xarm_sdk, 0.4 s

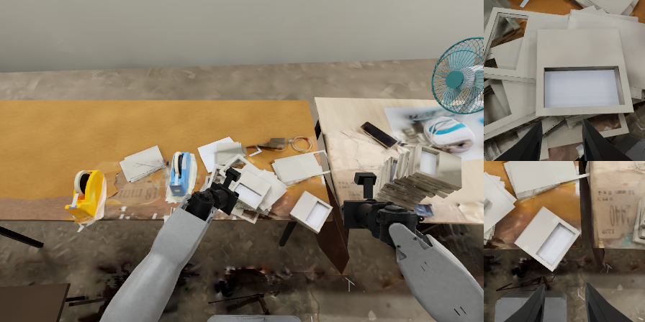R 422 -239 255, 53 0 -85, -1 -100 0, 35. L 534 97 117, 53 -39 -75, -58 -81 1, 34. Base. Head 0 56. Camera 159 61 887, 56 0 -83, 0 -100 0
right.set_servo_cartesian([422.0, -239.1, 255.1, 180.0, -32.2, -0.4])
right.set_gripper_position(328)
left.set_servo_cartesian([533.8, 97.0, 117.0, 179.5, -41.3, -35.2])
left.set_gripper_position(323)
base.move(0.0, 0.0, 0.0)
head.move(0.0, 56.1)

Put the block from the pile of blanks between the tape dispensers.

right.set_servo_cartesian([422.0, -239.1, 255.1, 179.9, -32.3, -0.4])
right.set_gripper_position(337)
left.set_servo_cartesian([533.9, 97.1, 117.0, 179.6, -41.3, -35.2])
left.set_gripper_position(334)
base.move(19.3, 1.2, 0.0)
